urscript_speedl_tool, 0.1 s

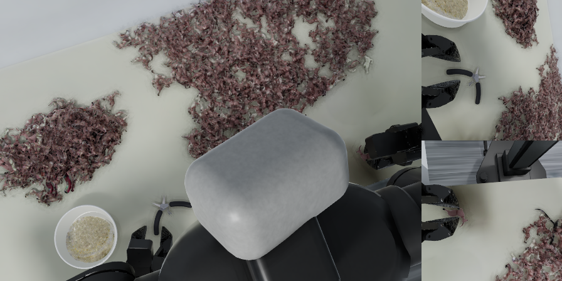R 388 1121 161, -25 97 -6, -22 1 98, 18. L -135 1126 -16, 2 76 65, 100 1 -4, 35. Camera 1162, 0 98 18, 100 0 0

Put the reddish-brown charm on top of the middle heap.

speedl(in_tool([0.019, 0.006, -0.071, 0.00, 0.00, 0.00]), a=5) # right
rq_move(255) # right
speedl(in_tool([0.073, 0.001, -0.122, -0.02, 0.00, -0.04]), a=5) # left
rq_move(45) # left
